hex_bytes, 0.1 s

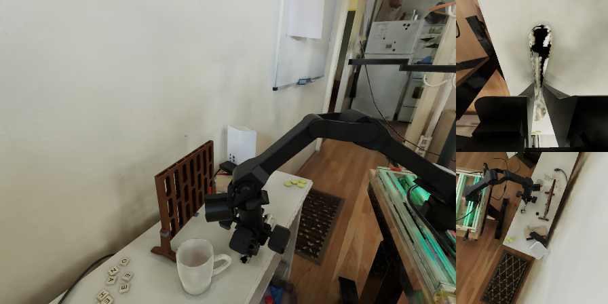R 83 488 477, 17 94 29, -85 0 52, 10. Camera 502, 0 41 91, 100 -1 0

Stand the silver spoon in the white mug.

8027F57FB800800800FB9
